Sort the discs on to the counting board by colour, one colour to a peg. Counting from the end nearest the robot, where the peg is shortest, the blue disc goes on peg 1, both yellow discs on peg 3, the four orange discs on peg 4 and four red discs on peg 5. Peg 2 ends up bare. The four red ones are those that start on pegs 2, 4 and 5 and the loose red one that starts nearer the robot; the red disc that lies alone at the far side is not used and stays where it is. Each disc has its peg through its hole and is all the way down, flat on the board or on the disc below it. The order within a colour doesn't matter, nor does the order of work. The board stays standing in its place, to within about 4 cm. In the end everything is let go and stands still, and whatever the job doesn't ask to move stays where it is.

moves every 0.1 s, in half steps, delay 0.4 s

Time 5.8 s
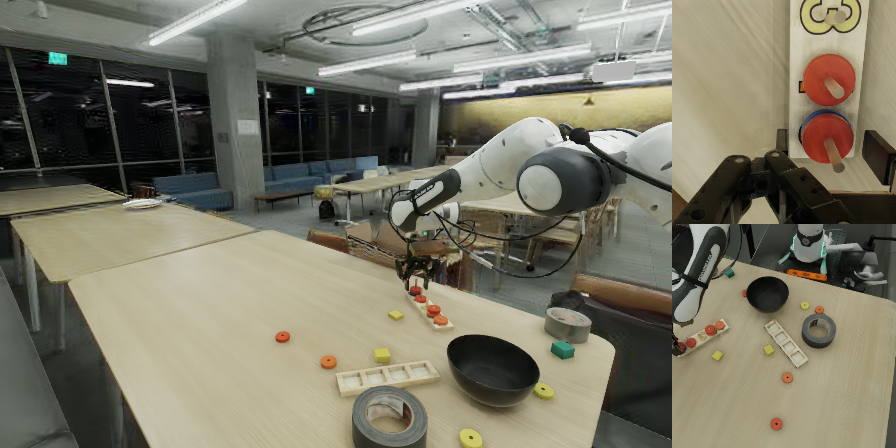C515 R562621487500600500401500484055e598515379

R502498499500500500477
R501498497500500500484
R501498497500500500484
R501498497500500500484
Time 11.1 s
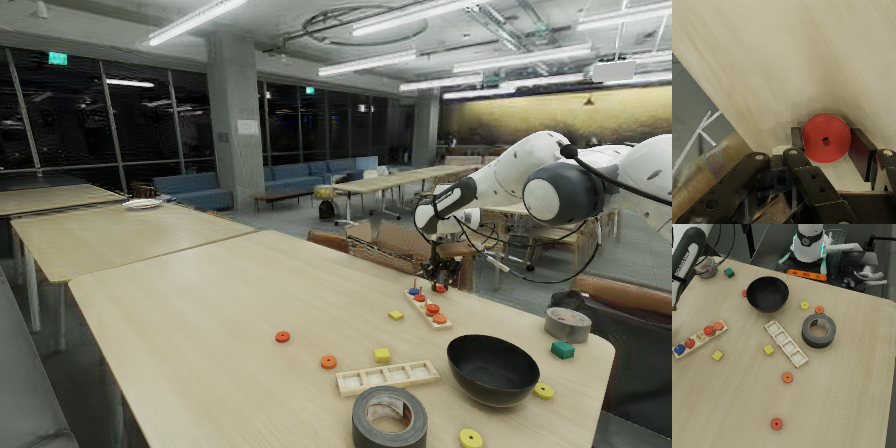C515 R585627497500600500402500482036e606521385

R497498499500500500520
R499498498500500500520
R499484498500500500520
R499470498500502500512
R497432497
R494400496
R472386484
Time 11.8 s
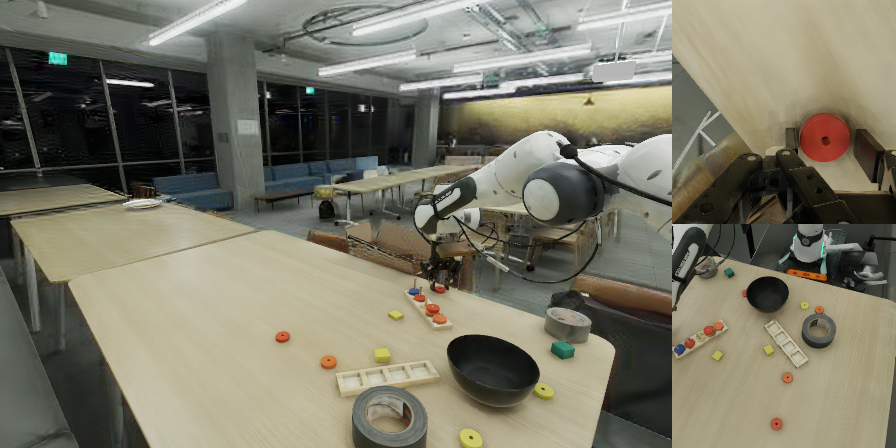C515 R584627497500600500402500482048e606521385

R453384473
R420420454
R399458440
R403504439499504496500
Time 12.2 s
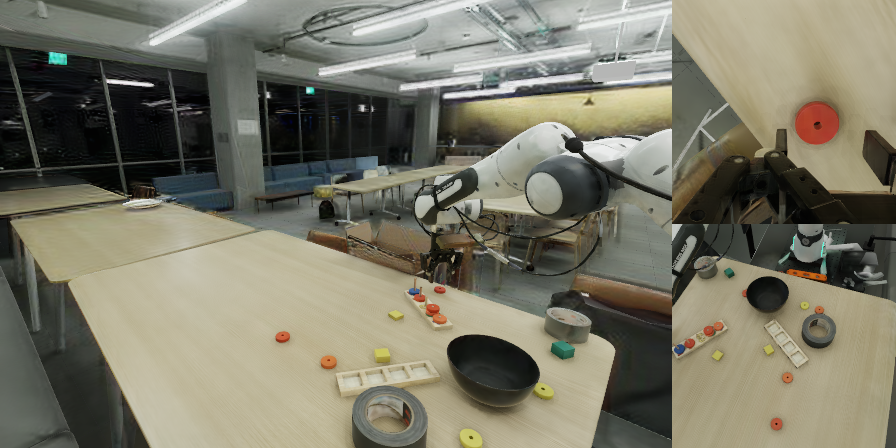C515 R583618497500600500402500482056e606517384

R416534443498504494500
R456562462500504494500
R486578482503506495500
R506586500505506496500
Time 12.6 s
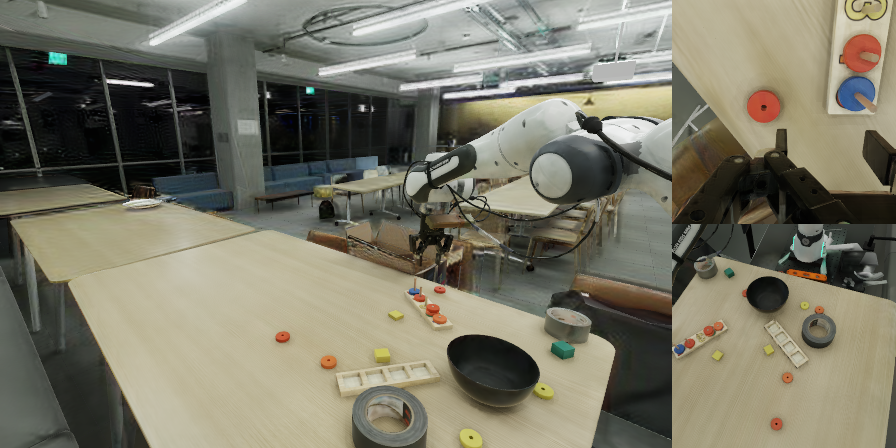C515 R570603492498600500402498480056e604511379

R511588509507506496500
R506576513508506498500
R502564514506506500500
R500550513506506500500
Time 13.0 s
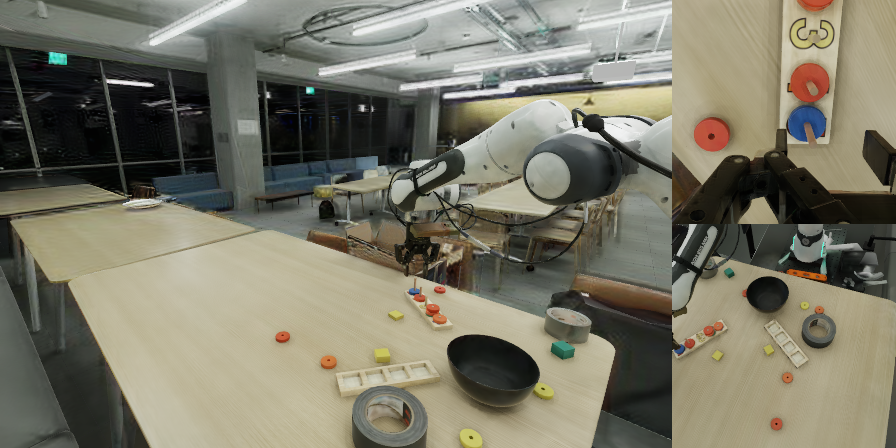C515 R561610485499600497402498480056e599511377

R497540511506504500500
R495528512507506502500
R495522512507506502500
R497516511507506502500
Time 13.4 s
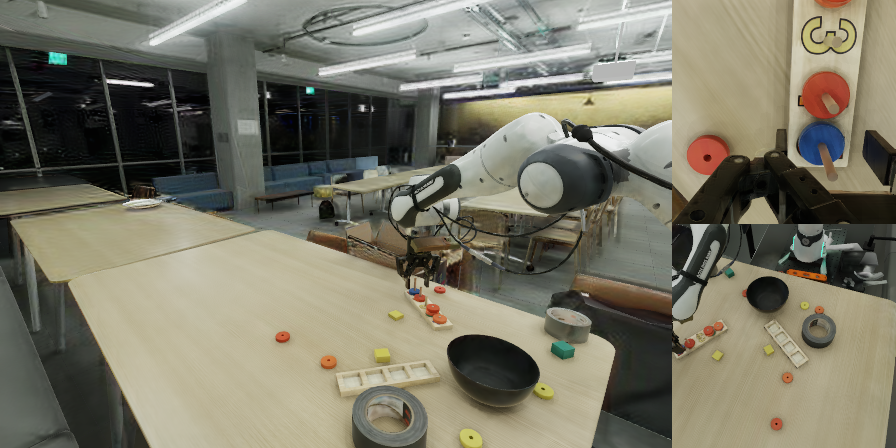C515 R562619485501600497402500480056e598514378

R497514511505506503500
R497516509505506503500
R497516509505506503500
R501514508504504501500
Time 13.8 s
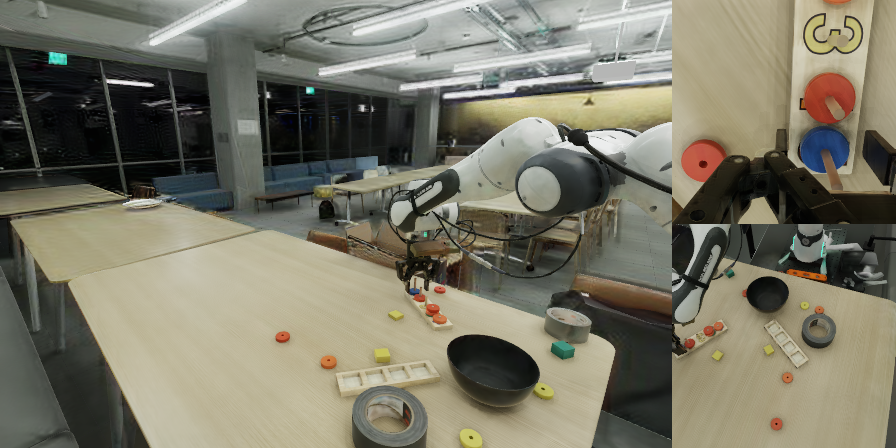C515 R562622485501600497402500480056e598515379

R502510506
R503504503
hold
hold
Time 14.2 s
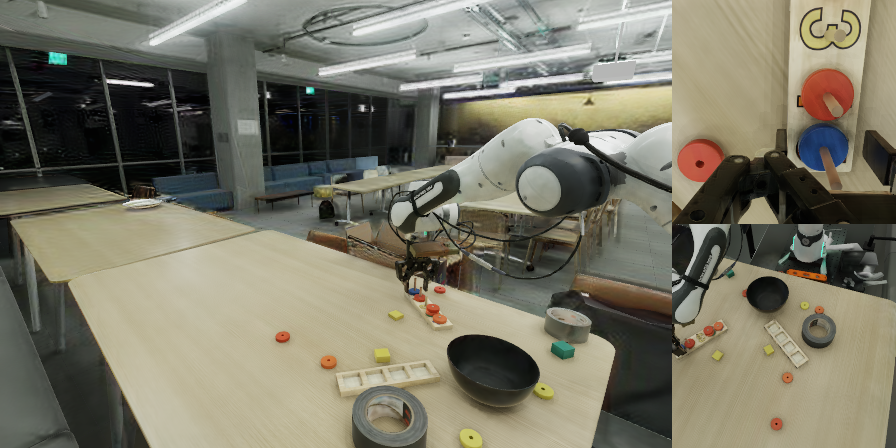C515 R562623486499600499402499482056e598515379

hold
hold
hold
R500498506
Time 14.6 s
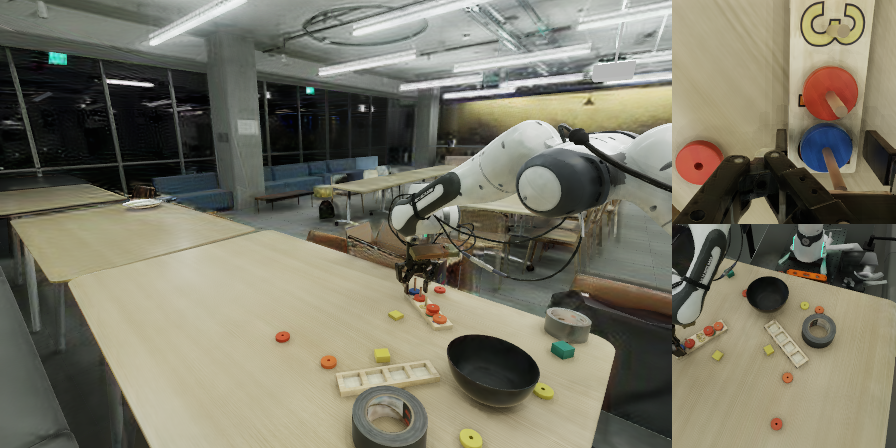C515 R562624486500600500402499482056e599516379

R497498511
R497498511
R497498511
R497500509
R497502509
R498502507
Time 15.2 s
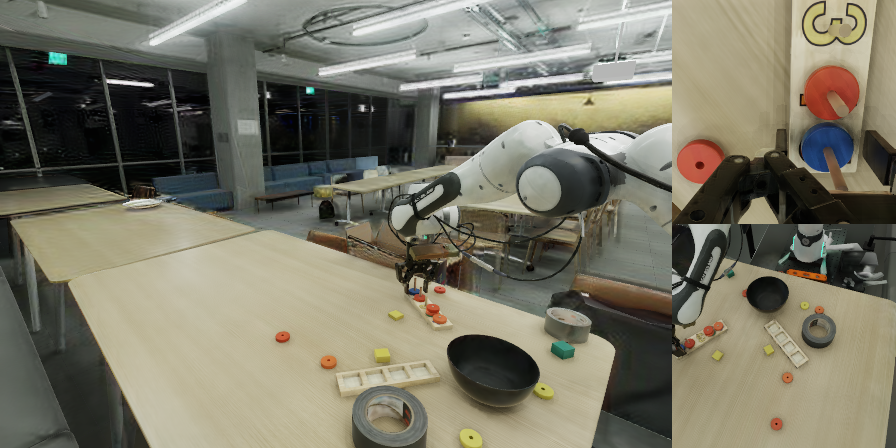C515 R562624486500600500402500482056e599516379

R499502503
hold
hold
hold
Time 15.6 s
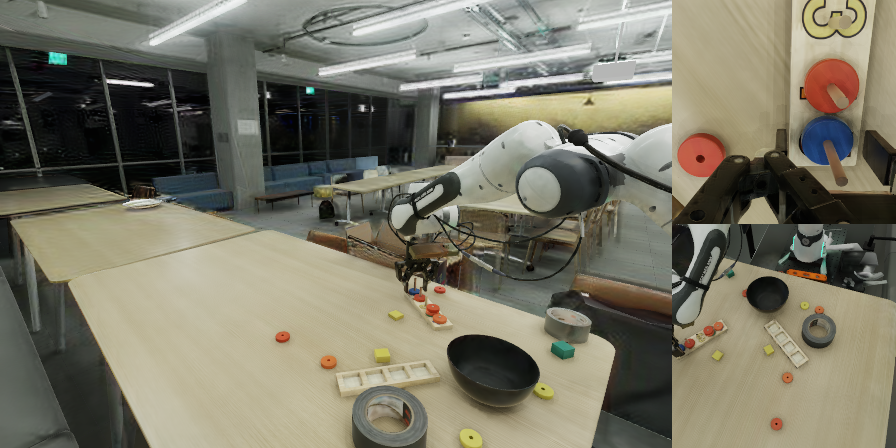C515 R562623488500600501402500482056e599516380

hold
hold
hold
hold
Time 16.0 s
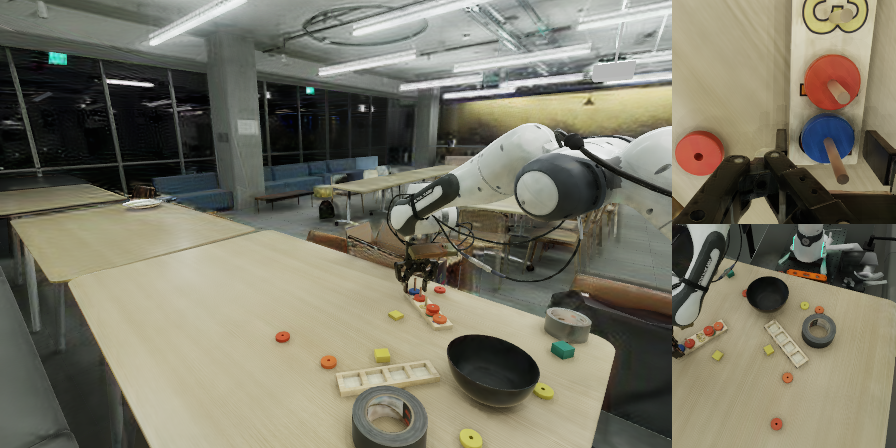C515 R562624488500600500402500482056e598518380

R499500498500500500464
R499500498500500500464
R499500498500500500467
R499500498500500500477
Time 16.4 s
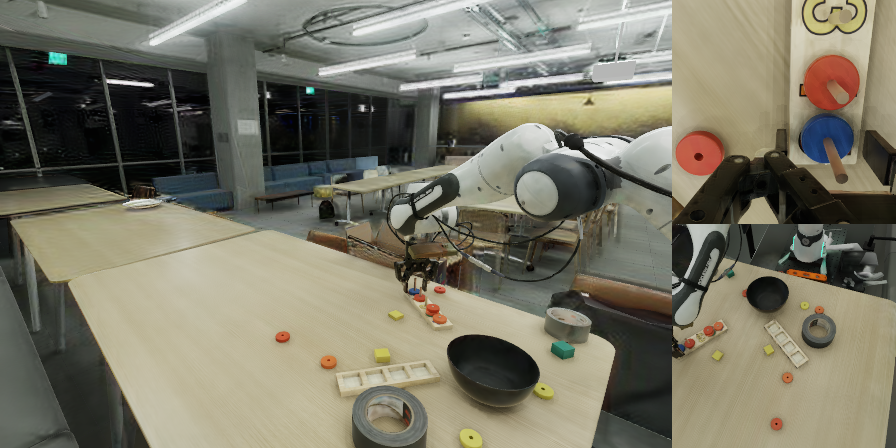C515 R562624488500600500402500482056e598518380

R499500498500500500485
R499500498500500500485
R499500498500500500485
hold
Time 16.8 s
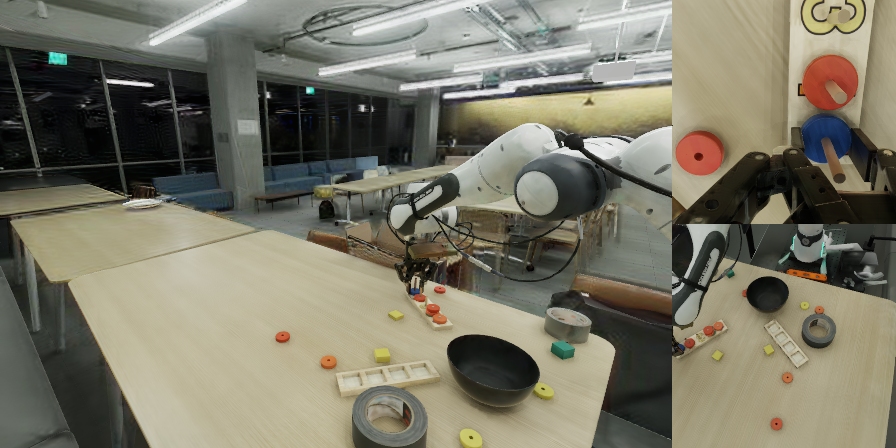C515 R562624488500600500402500482036e598518380

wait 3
R503486495
R505472490
R505454490
R505436490
R506426487
R509422489
R509424489
R509428489
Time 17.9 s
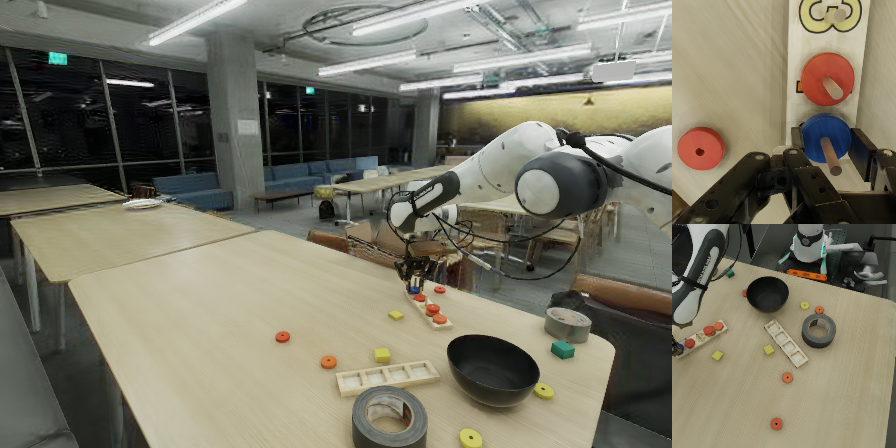C515 R561621488500600500402500482036e599516380

R531436478
R550444467
R592460441
R625472418
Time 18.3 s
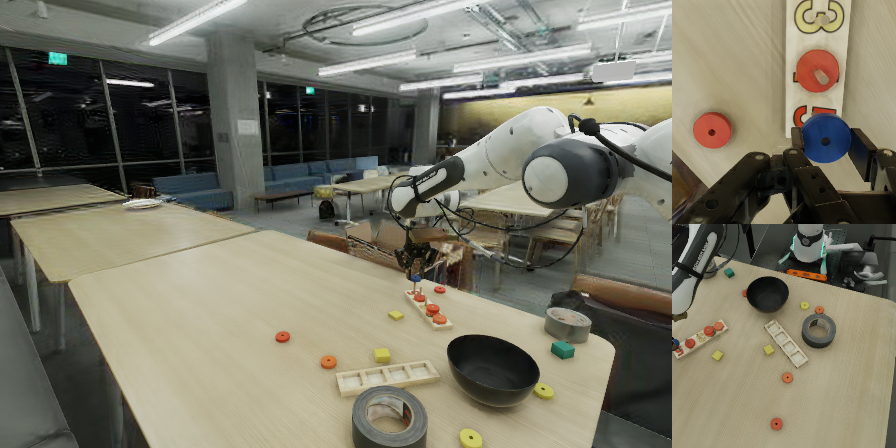C515 R561611488499600500402499482036e600512378

R633506411
R629534410
R600570426503496503490
R572594443505496503490
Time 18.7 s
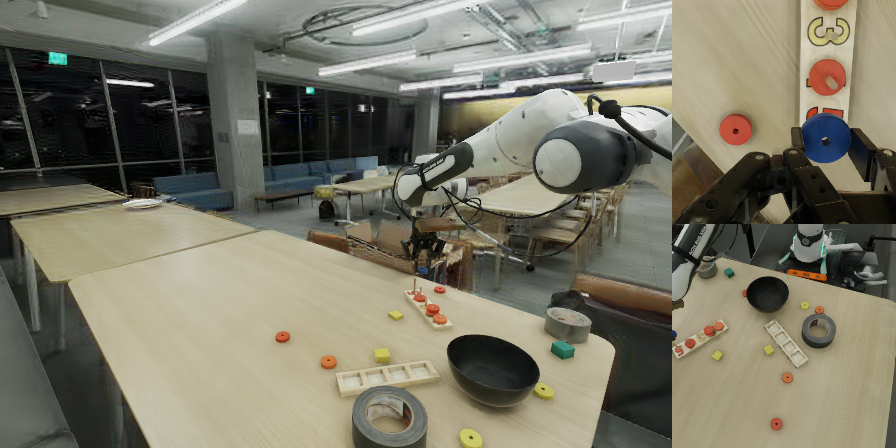C515 R568604485500600499401500484036e603505374

R540594466505494503490
R518586484505494503490
R503566497506494504490
R498552507506496504490
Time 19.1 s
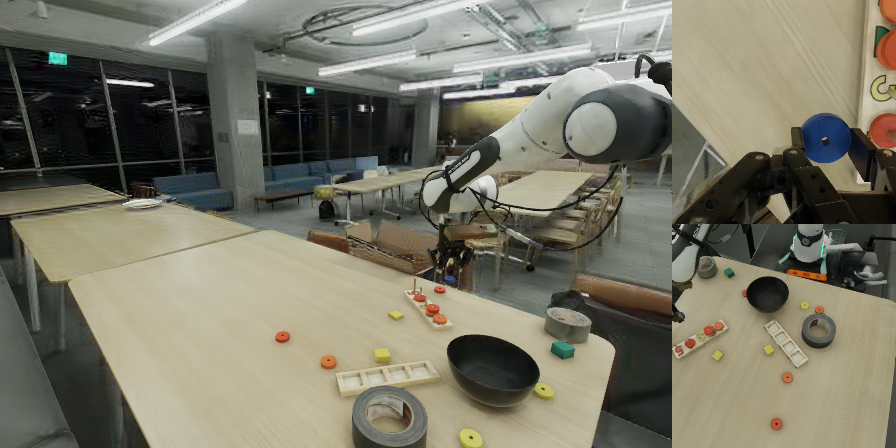C515 R585609475501600497401501485036e608496369

R499538511506496506490
R500530513506496506490
R500520513506498506490
R500512513506498506490
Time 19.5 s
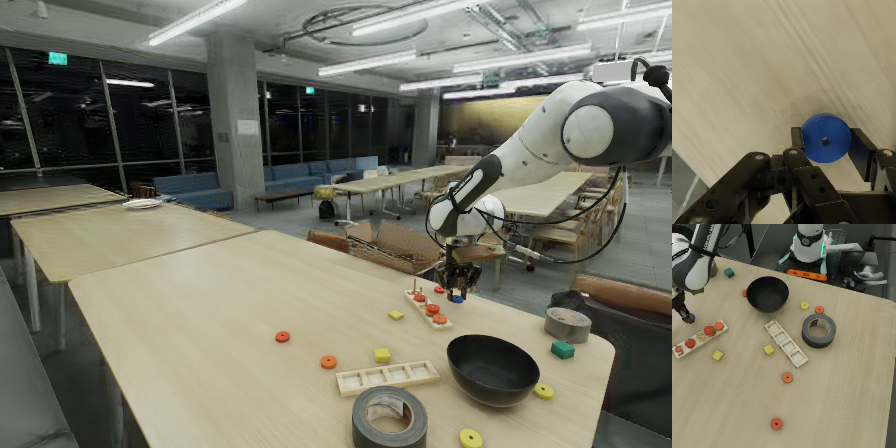C515 R589622470503600497401502484036e608497370

R500506513506498506490
R500504513504498507490
R499504511504498507490
R499504511504498507490
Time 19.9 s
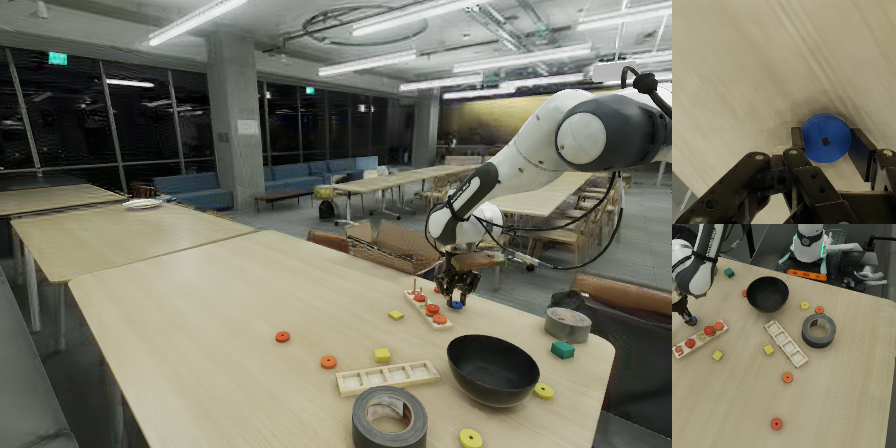C515 R589626470503600497401503484036e607499371

R501504510504496505490
R502504506
hold
hold
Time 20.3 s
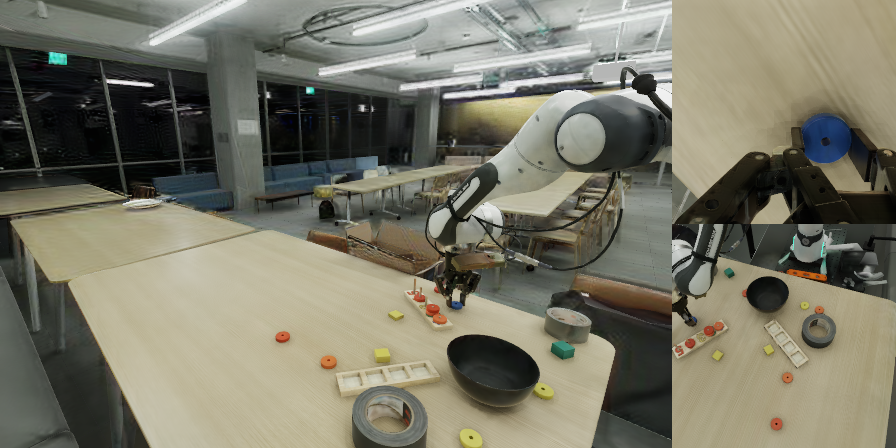C515 R588626471502600498401502484036e607499371

hold
hold
hold
hold
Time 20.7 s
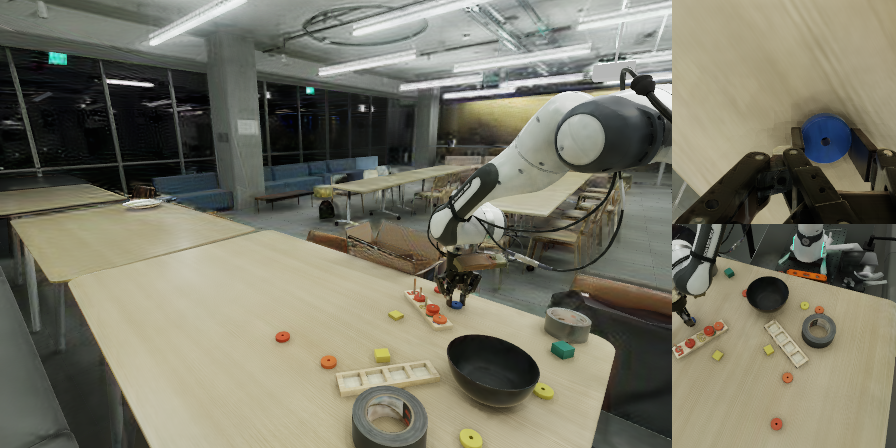C515 R589627472500600499402500483036e608499371

R500498500500502500521
R500498500500502500521
R500482500500500500520
R500466500500500500512
R492432494
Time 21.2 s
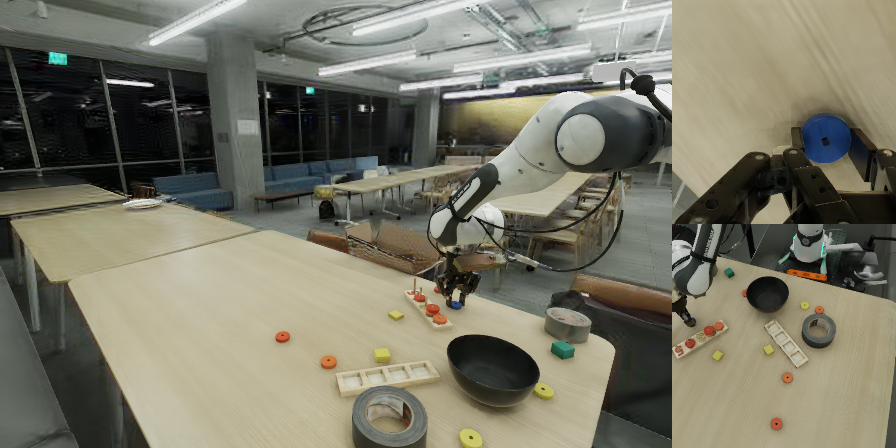C515 R588627472500600499402500482036e608499371

R486400488
R455396460
R428406433
R409444414496500495500
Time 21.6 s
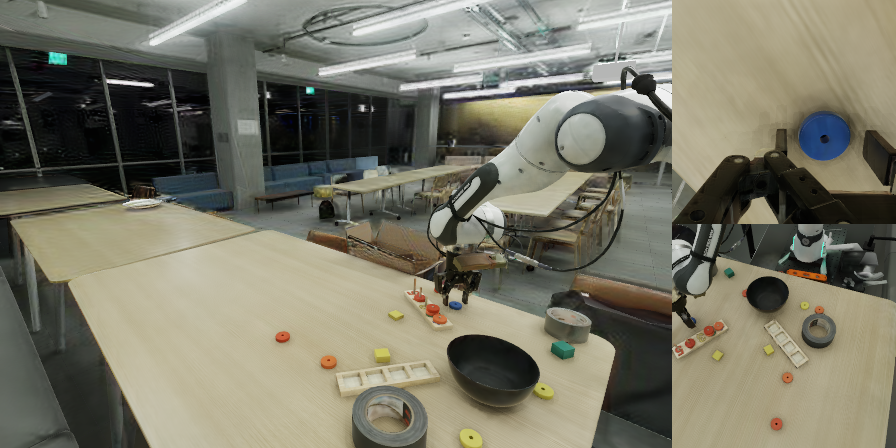C515 R588625472500600500402500482056e608498371

R403480401496502493500
R429518416495502491500
R455540439497502490500
R488546468499504492500
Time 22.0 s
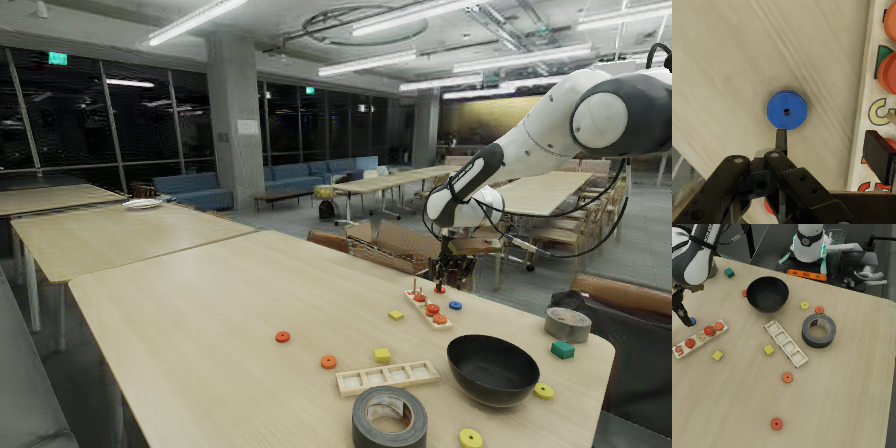C515 R580613470496600502402497481056e608493366

R505546488502504493500
R512538498502504493500
R509530503502504493500
R506518504503504495500
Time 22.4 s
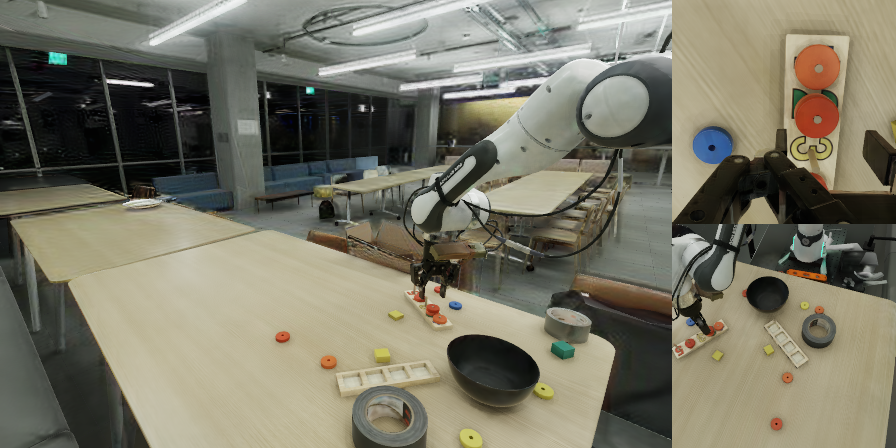C515 R566615458497600499402497479056e605491361

R504510505503504495500
R503504503501504496500
R503500503501504496500
R503500501501504496500
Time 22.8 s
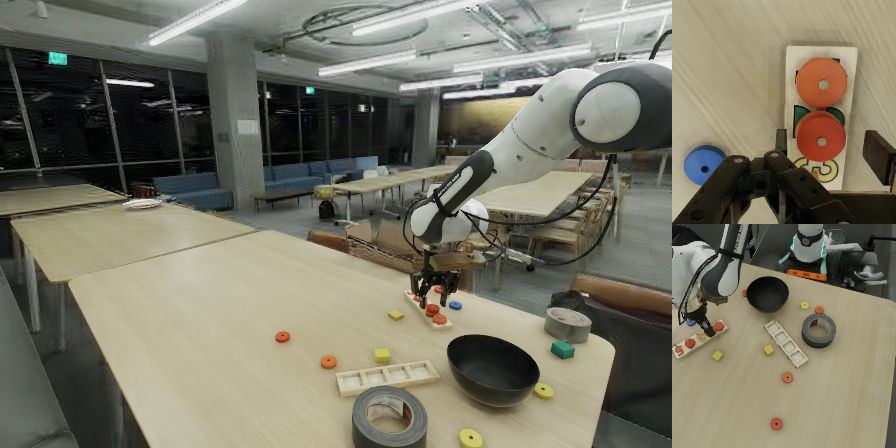C515 R567620457498600499402498480056e604492362

R503500501501504496500
hold
hold
hold
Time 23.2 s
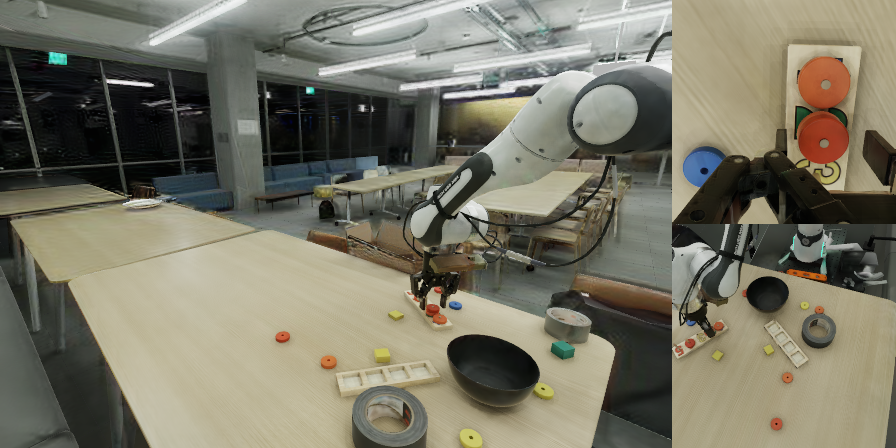C515 R567621457498600499402498480056e603493362

hold
R501500502500500500464
R501500502500500500464
R501500502500500500467
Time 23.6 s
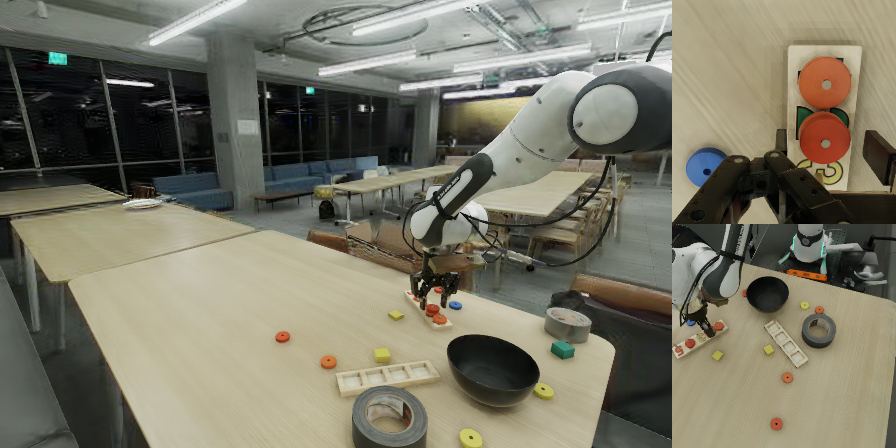C515 R567621457499600500402499481056e603493362

R501500502500500500476
R501500502500500500484
R501500502500500500484
R501500502500500500484
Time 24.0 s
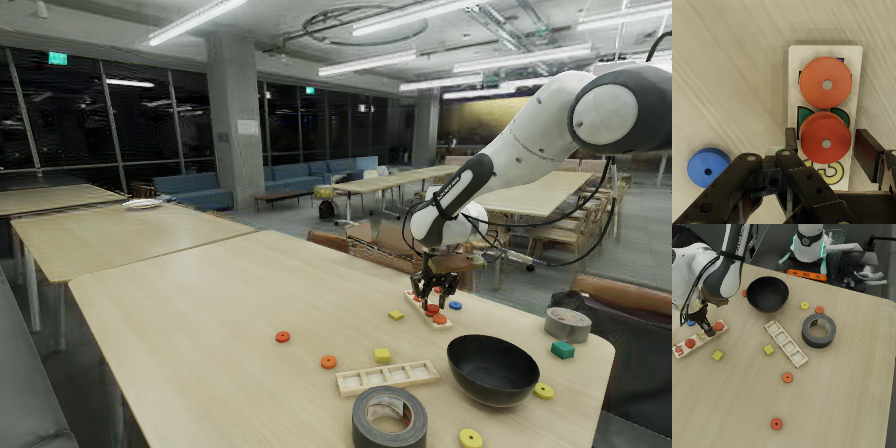C515 R567621457500600500402500482040e603493362

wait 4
R501488497
R504474492
R504456492
R503438491
R501416504
R499400515
R491410556
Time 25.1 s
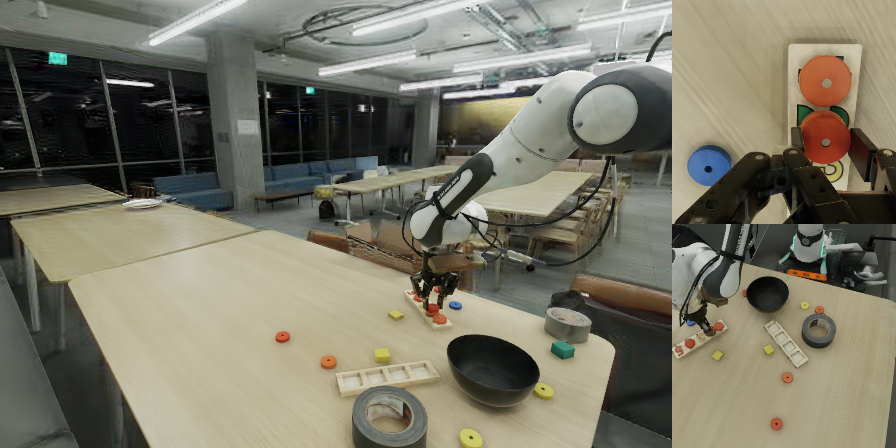C515 R567620458500600500402500482036e603492362

R486428593
R482460613
R481492624
R481522611
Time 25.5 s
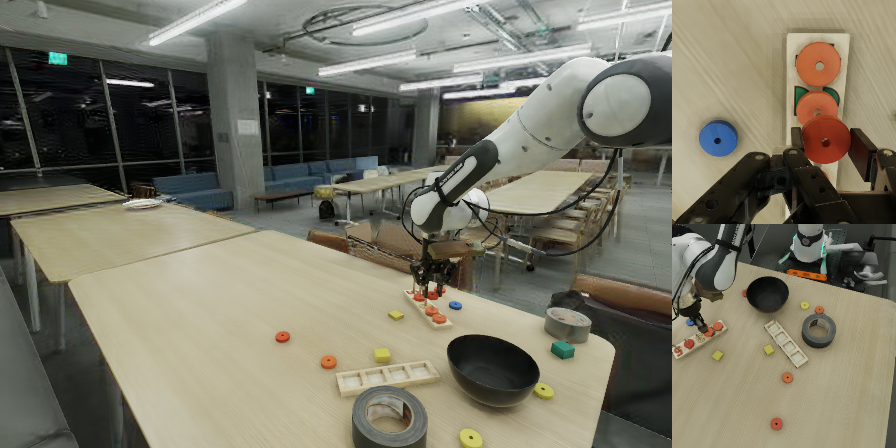C515 R567611461499600501402499481036e605491361

R478534595496498499490
R476538569494496502490
R477536547495496504490
R481528525493496504490
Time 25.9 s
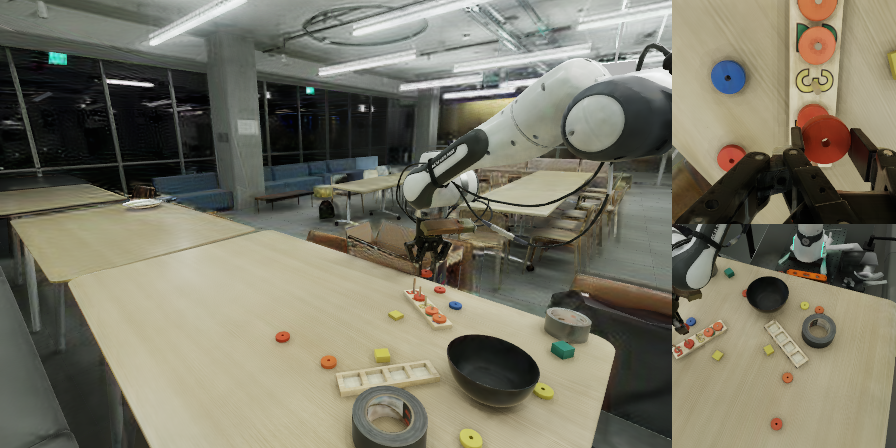C515 R565602475500600502401501483036e603496366

R485522511494498506490
R486510502494498506490
R489502497494498506490
R488496495494498508490
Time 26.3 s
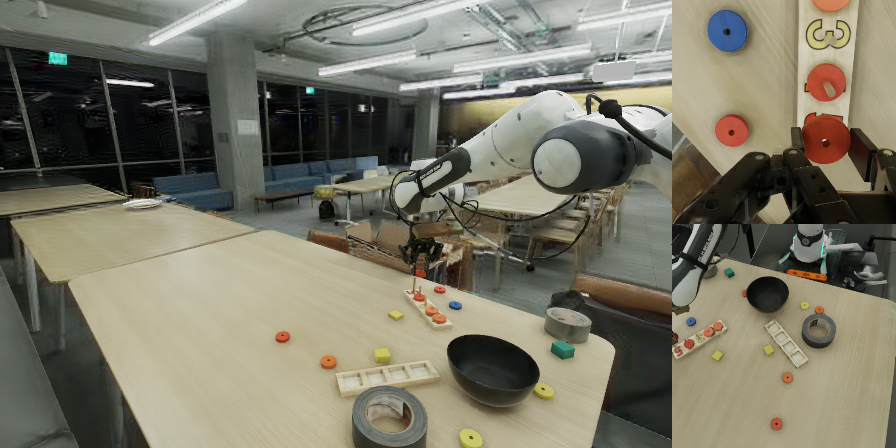C515 R564608486503600503402503483036e600507374

R489494493494498508490
R491494492494498508490
R491496490494498506490
R493496492494498506490
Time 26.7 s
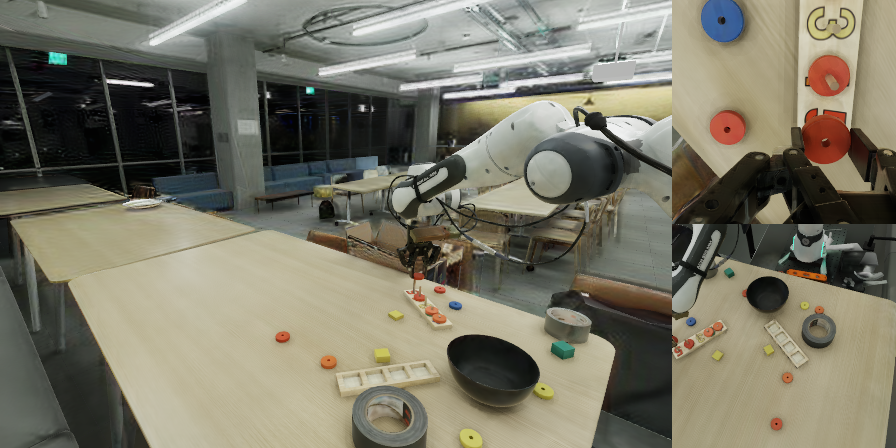C515 R563610488503600503402504482036e600510376

R496496495495498504490
hold
hold
hold
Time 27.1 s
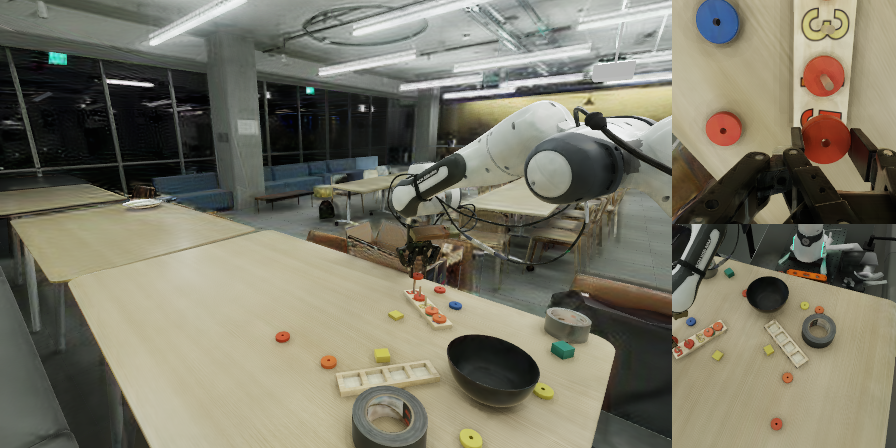C515 R563610487502600501402502483036e600510377

hold
hold
hold
hold
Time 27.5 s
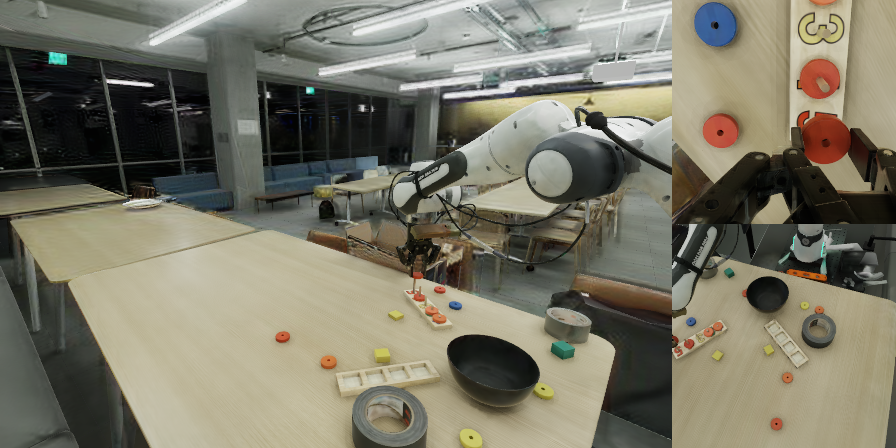C515 R562609487500600499402500482036e600510377

hold
hold
R497502505503500501490
R494504508504500501490
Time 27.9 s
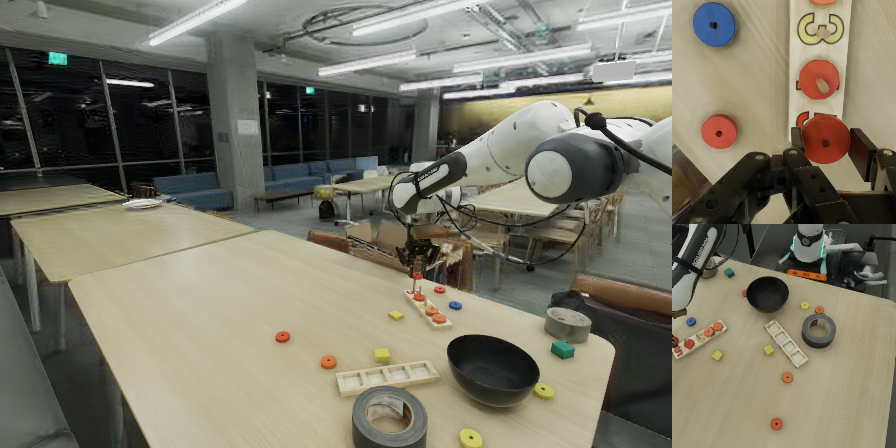C515 R562610487500600499402500482036e600511377

R494504508
R494504508
R496504508
R496504508
R496502508
R496502506
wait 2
R499504498
R501508497
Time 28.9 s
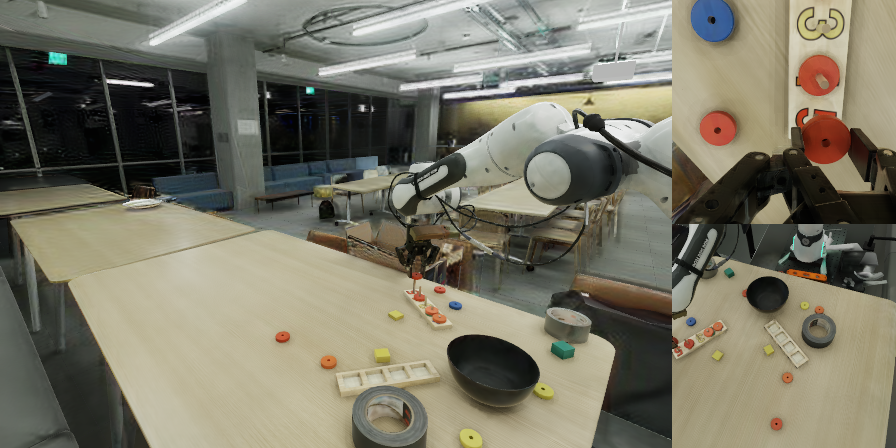C515 R562610488500600500402500482036e600511377

R503512497
R503514497
R504514499
R503514497
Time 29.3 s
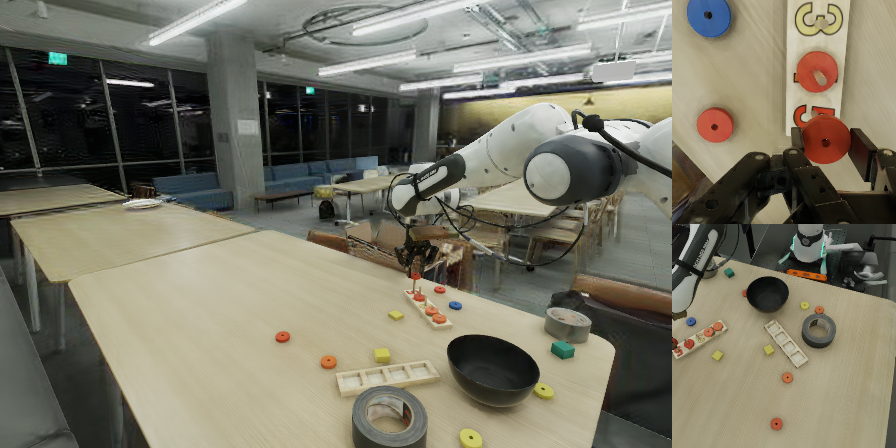C515 R561610488500600501402500481036e600511377

R502512499
R503508501503500501490
R501506504
R501504504
